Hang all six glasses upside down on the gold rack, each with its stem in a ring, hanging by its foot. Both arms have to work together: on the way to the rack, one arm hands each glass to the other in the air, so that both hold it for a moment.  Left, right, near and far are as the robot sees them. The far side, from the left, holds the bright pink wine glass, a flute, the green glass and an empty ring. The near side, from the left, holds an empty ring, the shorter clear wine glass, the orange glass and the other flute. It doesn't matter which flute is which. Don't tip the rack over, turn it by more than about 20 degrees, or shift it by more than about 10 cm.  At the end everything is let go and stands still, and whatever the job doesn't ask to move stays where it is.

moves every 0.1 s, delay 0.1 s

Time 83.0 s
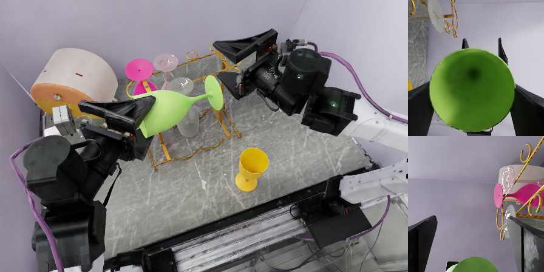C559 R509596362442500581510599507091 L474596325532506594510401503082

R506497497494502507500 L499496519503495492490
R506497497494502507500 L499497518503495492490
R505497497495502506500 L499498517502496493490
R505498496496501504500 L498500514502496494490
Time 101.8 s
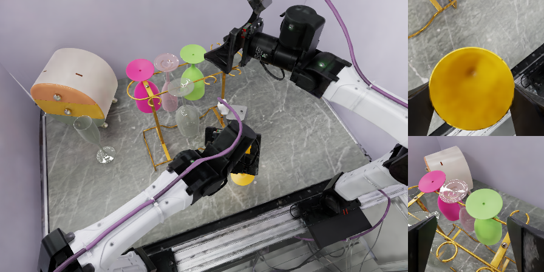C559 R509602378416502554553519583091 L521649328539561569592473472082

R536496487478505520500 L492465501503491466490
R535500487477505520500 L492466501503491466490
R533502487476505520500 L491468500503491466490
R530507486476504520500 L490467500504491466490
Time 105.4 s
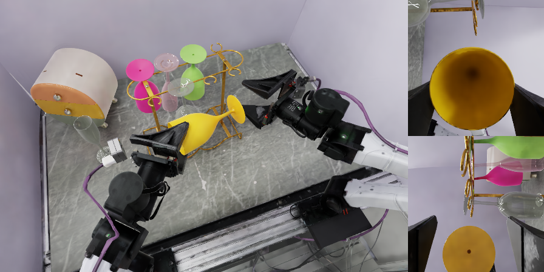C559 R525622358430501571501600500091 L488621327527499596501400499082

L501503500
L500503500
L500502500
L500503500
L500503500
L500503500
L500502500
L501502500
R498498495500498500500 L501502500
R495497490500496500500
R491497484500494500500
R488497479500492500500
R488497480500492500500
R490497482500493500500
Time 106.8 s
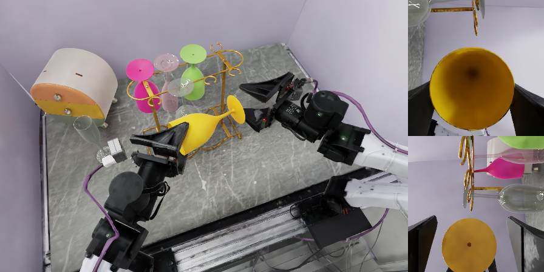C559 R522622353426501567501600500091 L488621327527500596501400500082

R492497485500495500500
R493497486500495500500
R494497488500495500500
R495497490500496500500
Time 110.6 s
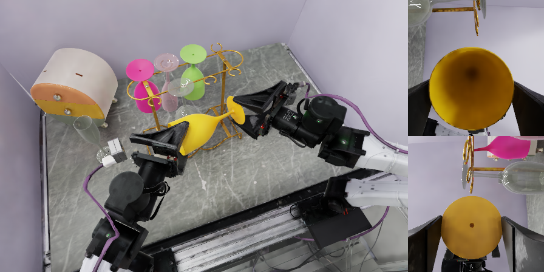C559 R519622346420501561501600500075 L488622327527500596501400500091

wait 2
R501500501 L490500497500497500500
R503500502 L480500495500494500500
R504496503503498497490 L467501492499490500500
R505492504507497494490 L457503489498486500500
R506491504508496492490 L463506490497487500500
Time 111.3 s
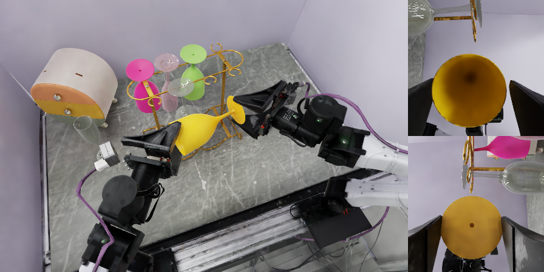C559 R519620347420501560502600501075 L480620326519498598500400498091

R505492501513494488490 L464510493495489504500
R503494499516492484490 L463514497492491507500
R502494498519491481490 L459518502488492512500
R501494498520490479490 L461513500487496515500
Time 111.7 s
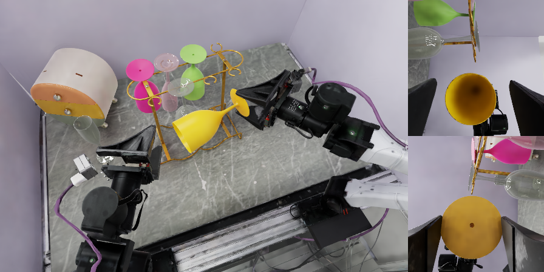C559 R521615349418502557512598514075 L465623325502503600505400503091

R499498497520489477490 L471505500487503519500
R498502497520489476490 L477502502486507521500
R497505496520489476490 L480506506484510523500
R498505496520489476490 L482508507484511523500
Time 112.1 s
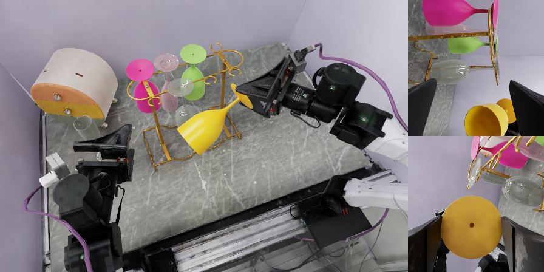C559 R520610349414507550527590534075 L452626327495517598521404518091

R498505497520489476490 L481508508484511524500
R498504498521490476490 L479507508485510525500
R498504498521490476490 L477506508485510526500
R497506498521490476490 L475506509485509526500
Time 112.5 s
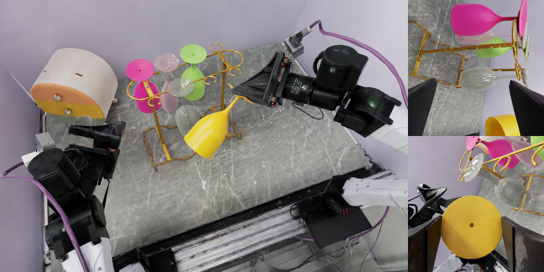C559 R519608348412515545540575553075 L444631331498534594542415532091

R496507498520490476490 L473507510484508526500
R495507497520489476490 L472506510485508526500
R493507497520489476490 L470506510484507526500
R493507498521489476490 L467507510484506526500
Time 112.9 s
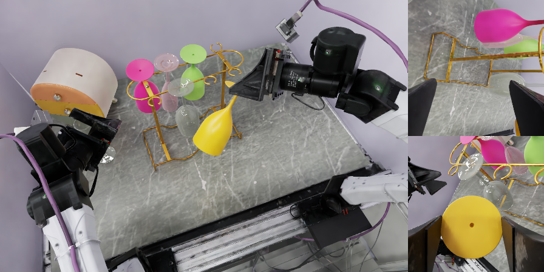C559 R517606349412524541547555569075 L437635336497548588562432539091

R492508501521490476490 L466508510483505526500
R491509503521491476490 L467508510483505526500
R489510508521492476490 L467507510483505526500
R487511511522493476490 L468506510483505527500
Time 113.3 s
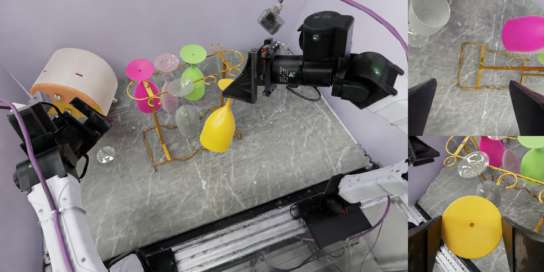C559 R513604349413533536546532583075 L426639341490560579577454545091

R485513514520494478490 L472505509484505525500
R486514515517496481490 L476503507486504522500
R488513514513498485490 L479501504488503519500
R493511512510499488490 L483498502491502514500
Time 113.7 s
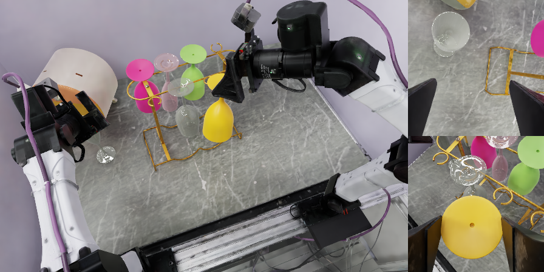C559 R507606353417542537545511589075 L420642345482568571587477544091

R496509510507500492490 L486496502492502512500
R498507509504501494490 L488495502493501511500
R498507509502502496490 L490495503494501510500
R497507511502502496490 L491495502494501510500
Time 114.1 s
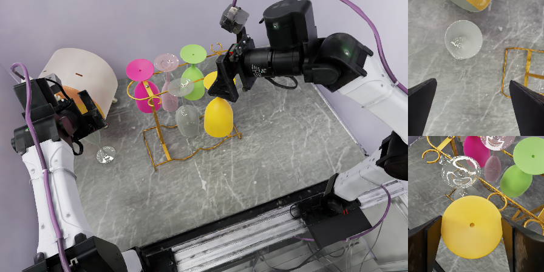C559 R506607355419544538544505589075 L417643346478571567590488543091

R497508512501503497490 L490495502494501509500
R497508512501503497490 L489494503495501509500
R499506510501503497490 L491494502496500507500
R500504509501503498490 L495493501497500506500
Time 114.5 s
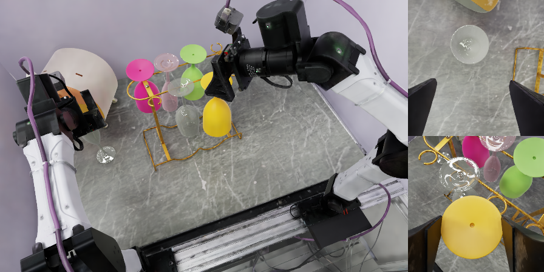C559 R504609356420546538545504589075 L414645347474573564591496541091

R502502508502502498490 L497492500499499504500
R503503507501502498490 L498491500500499503500
R503503507501502498490 L498491500
R502503506501502498490 L498491500
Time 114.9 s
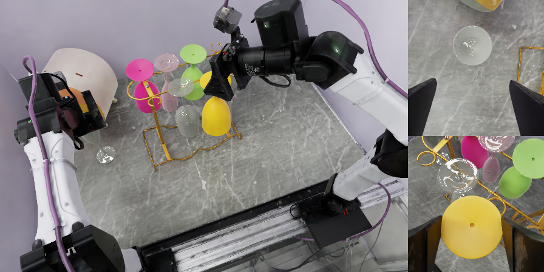C559 R504608357420546538545504589075 L414645347473573563591498541091

R502504505 L499491500
R501504504 L500494500
R501502502
hold
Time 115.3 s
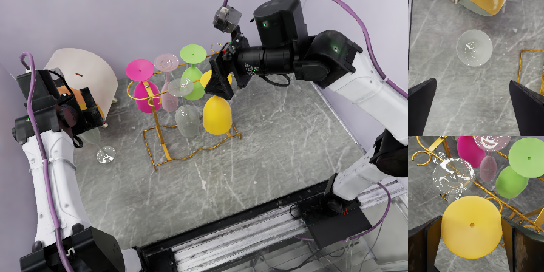C559 R504609358421546540546503589075 L413642347471572563591500542091

hold
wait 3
R498505505499501499490 L498511506
R497509510499502498490 L495522511499500499500
R496508514499502498490 L492535518
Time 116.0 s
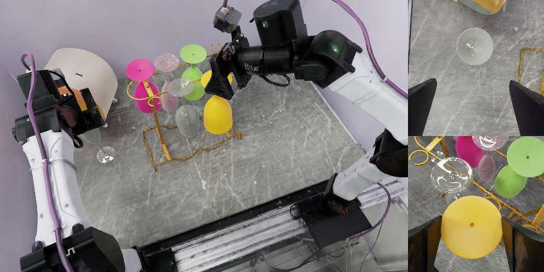C559 R504610359422548540547502588075 L413643347471572563591500542091

R495504515500503499490 L490546521
R496499510 L492542517
R497495506 L491539519
R498495505 L490534521504500502500
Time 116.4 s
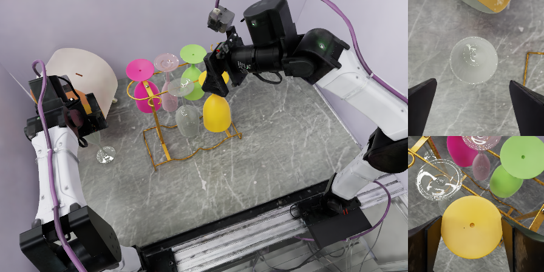C559 R503613363424550542549502587075 L411655352473575560591500542091

R498494505 L490533521504500502500
R498496506500501502490 L493527514
R497497507 L496515509
R496497508 L497506505503500501500
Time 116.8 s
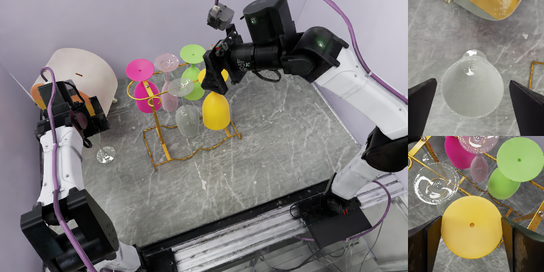C559 R503612364424549543550502587075 L409662356472574561591500542091

R495496509500501502490 L498504502
R494498511500502501490 L499506500
R493501514 L500507499
R495501511 L500506499
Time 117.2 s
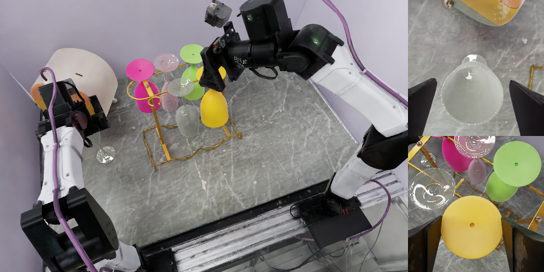C559 R501613367425549544551502586075 L409663357471573562591500542091

R497505507499501500490 L500503499
R498504503499500500490
R498504501
R498504500499500500490 L500498499
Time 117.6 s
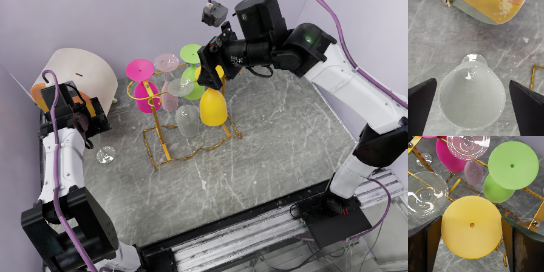C559 R500614369426551544552502585075 L409664357471573562591500542091

R498507500 L500498499
R498510500498500498490 L500498499
R498513500498500498490 L500498499
R498513500498500498490 L500498499
R499512499 L500498499
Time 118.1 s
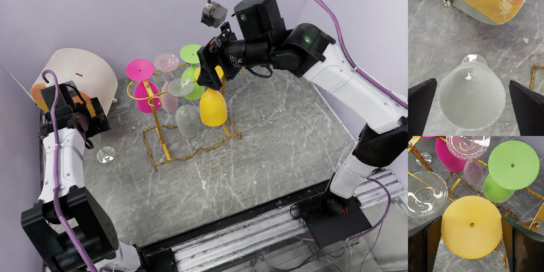C559 R500616369426552544552502585075 L409664357471573562591500542091

R499510499
R499508499
R499507499
R499506499
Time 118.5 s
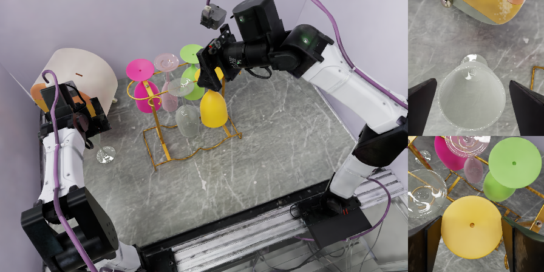C559 R500617369427552543552502585075 L409664357471573562591500542091

R499505499
R499501500
R498498500
R498498500
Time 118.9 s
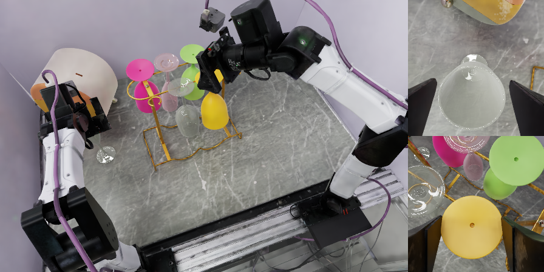C559 R500618369427554543552502585075 L409664357471573563591500542091

R499498500
hold
hold
hold
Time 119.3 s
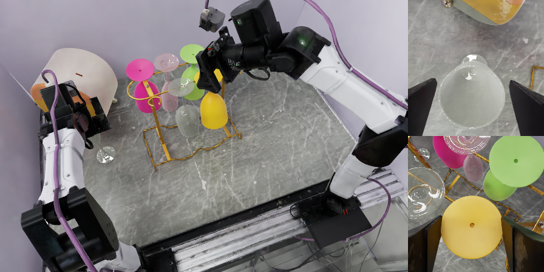C559 R500618369427553543552502585075 L409664357471573563591500542091

hold
R500499499500500500514 L500500500500500500460
R500499499500500500509 L500500500500500500460
R500499499500500500508 L500500500500500500460
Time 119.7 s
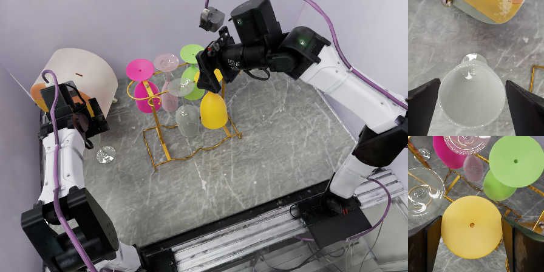C559 R500618369427553543552502585085 L409664357471573562591500542053

L500500500500500500460
L500500500500500500460
L500500500500500500460
L500499500500500500460
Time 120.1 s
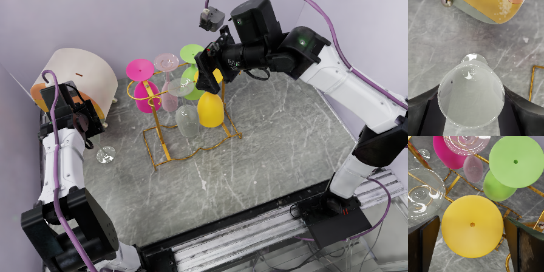C559 R500618369427553543552502585083 L409664357471573562591500542052

R504493498501500501500 L500485500
R507486496502500503500 L500471501
R513474492503500505500 L506461493501500498490
R518462488505500508500 L512453489503500496490
